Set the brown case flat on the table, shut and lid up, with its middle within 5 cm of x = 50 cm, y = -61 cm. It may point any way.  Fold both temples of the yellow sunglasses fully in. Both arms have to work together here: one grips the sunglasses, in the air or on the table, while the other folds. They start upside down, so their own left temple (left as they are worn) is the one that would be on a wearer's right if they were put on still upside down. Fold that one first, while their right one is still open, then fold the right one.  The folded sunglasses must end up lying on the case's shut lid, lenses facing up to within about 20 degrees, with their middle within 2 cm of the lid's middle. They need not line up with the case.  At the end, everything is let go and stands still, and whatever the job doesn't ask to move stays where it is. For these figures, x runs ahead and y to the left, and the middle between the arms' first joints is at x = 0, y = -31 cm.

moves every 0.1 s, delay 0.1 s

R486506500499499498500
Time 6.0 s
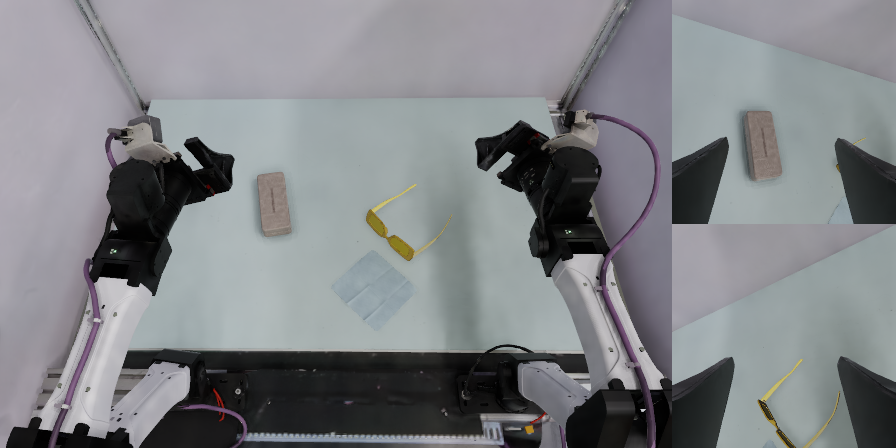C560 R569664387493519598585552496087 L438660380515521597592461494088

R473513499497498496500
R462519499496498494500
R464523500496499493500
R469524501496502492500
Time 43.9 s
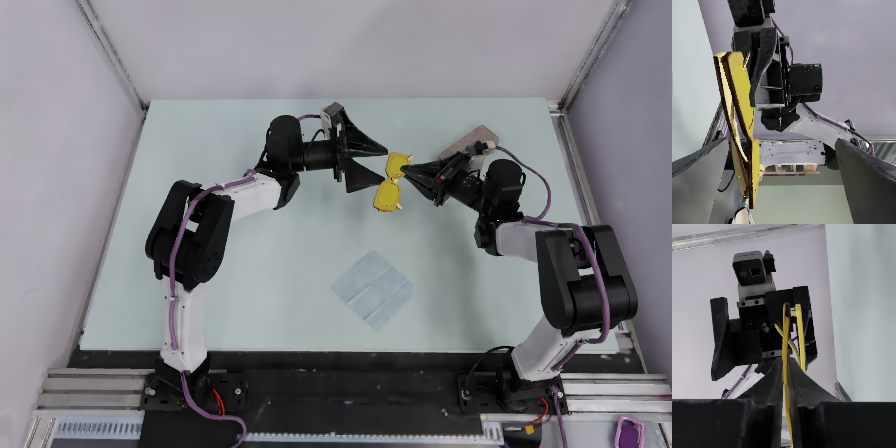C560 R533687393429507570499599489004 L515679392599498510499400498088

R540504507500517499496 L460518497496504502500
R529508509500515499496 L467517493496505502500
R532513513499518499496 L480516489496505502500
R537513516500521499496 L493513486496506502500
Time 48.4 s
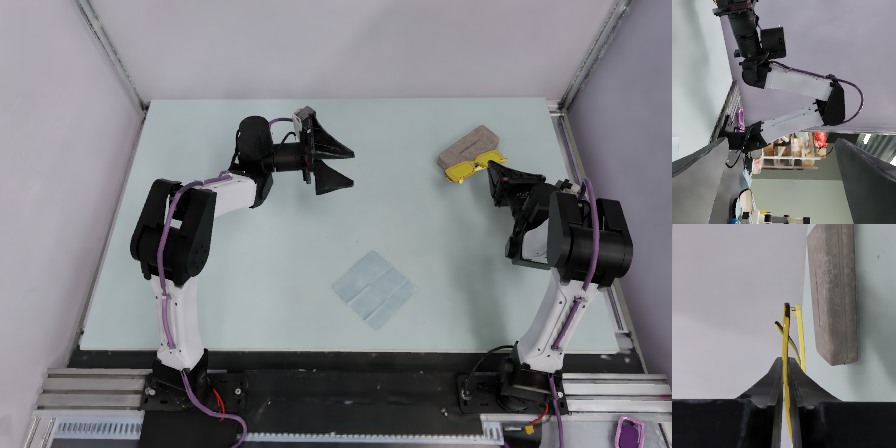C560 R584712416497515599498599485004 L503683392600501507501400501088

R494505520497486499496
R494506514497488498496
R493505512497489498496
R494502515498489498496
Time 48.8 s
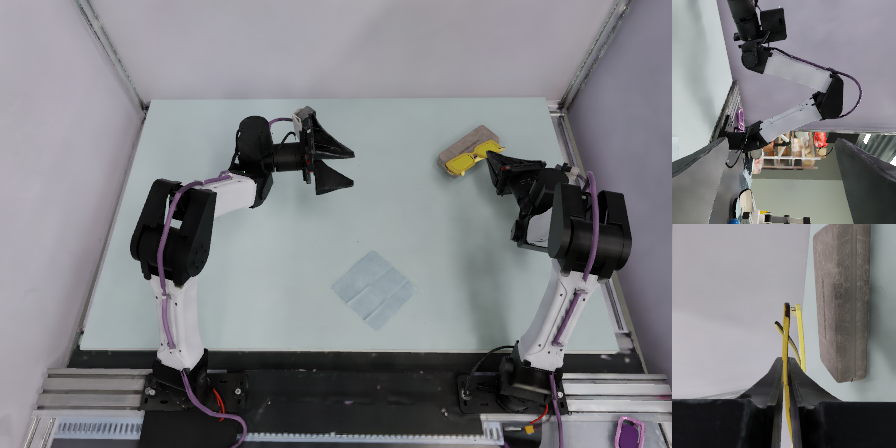C560 R585713423486516598499599484004 L503683392600501507501400501088

R496500514498490498496
R496501511498491498496
R496502510498492498496
R496503510498492498496
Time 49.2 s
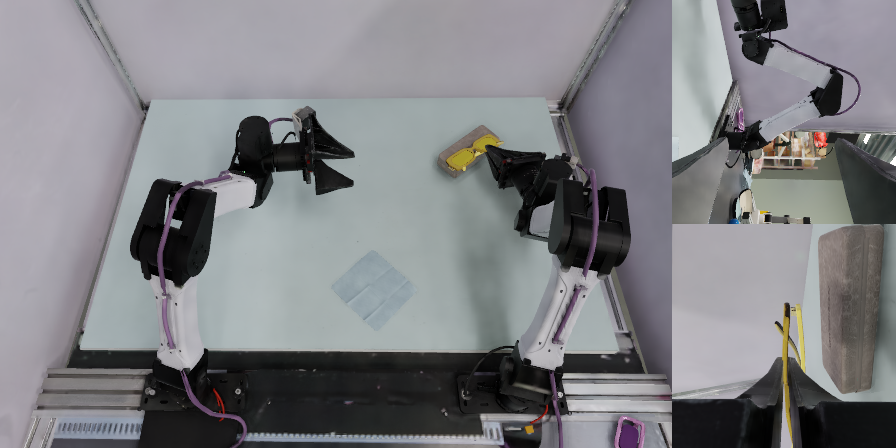C560 R585713427481516597500599484004 L503683392600501507501400501088

R496502510499492498496
R496501508499493498496
R496501505499495498496
R496500503499496499496
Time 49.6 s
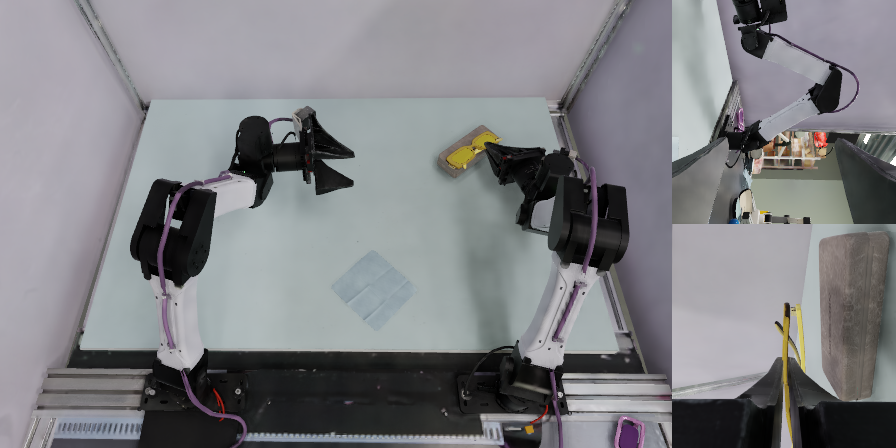C560 R585713430477516596501599484004 L503683392600501507501400501088

R496500502499496498496
R496500502499496498496
R497499502499497498496
R497499502500497499496
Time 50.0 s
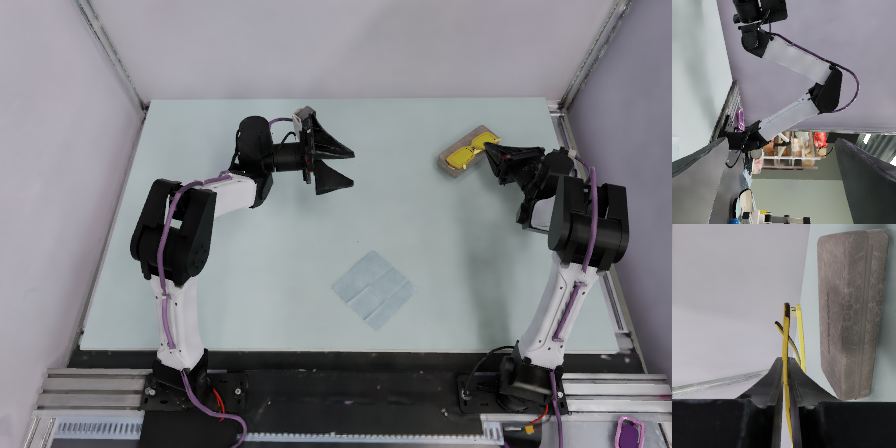C560 R584713430476517596501599483004 L503683392600501507501400501088

R498500501
hold
hold
hold
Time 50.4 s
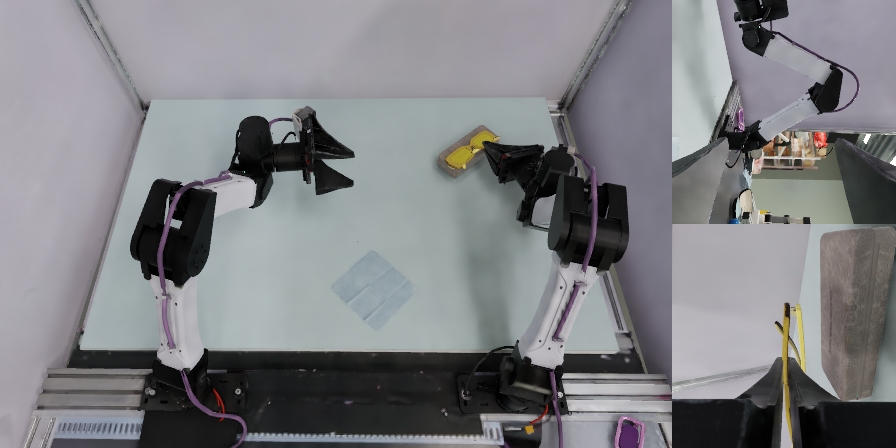C560 R584713430474517595502598483004 L503683392600501507501400501088

hold
hold
R503503513
R505506524500501500496
R505506523
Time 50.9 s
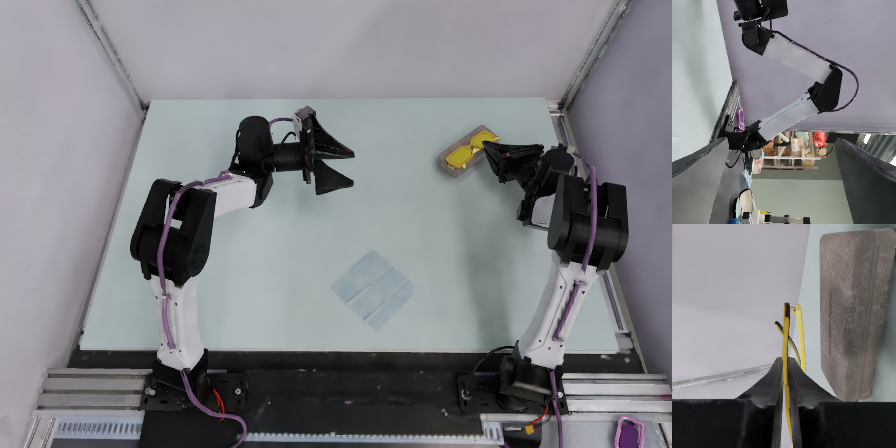C560 R585714434474516595503599484004 L503683392600501507501400501088

R504508520
R502509517
R502507520499502500496
R501507515
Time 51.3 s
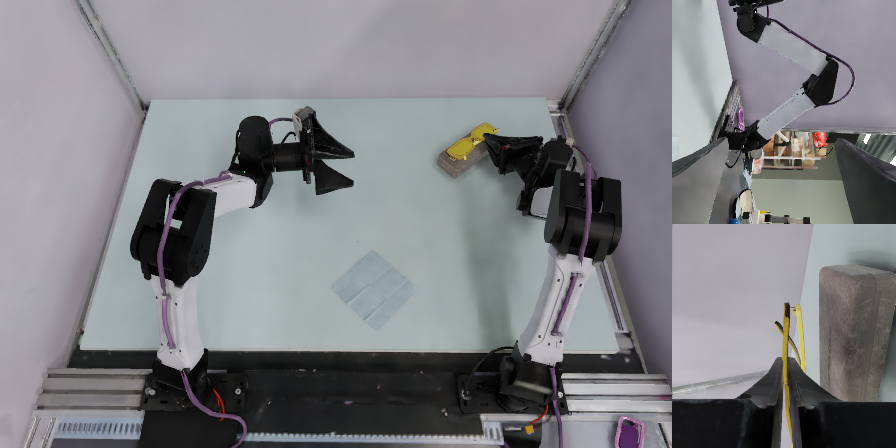C560 R586716440474516595503599484004 L503683392600501507501400501088

R499509510
R499510507
R499510506
R498508505
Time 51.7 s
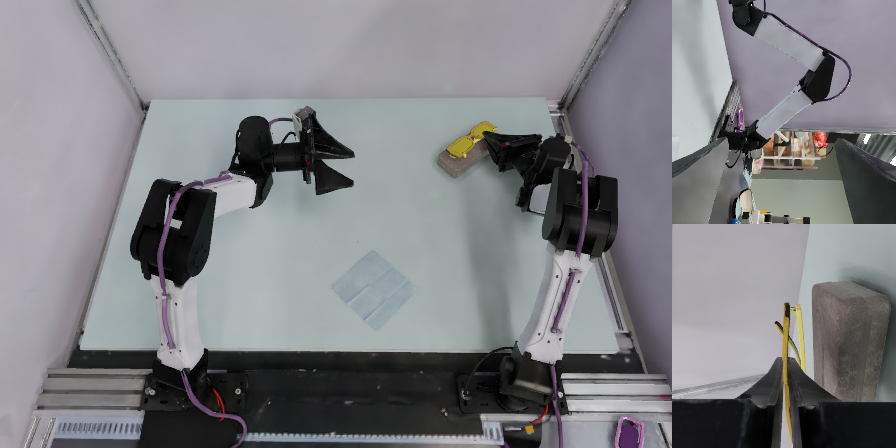C560 R587719442474517595502598483004 L503683392600501507501400501088

R498507504
R498505504
R498506503
R497503503
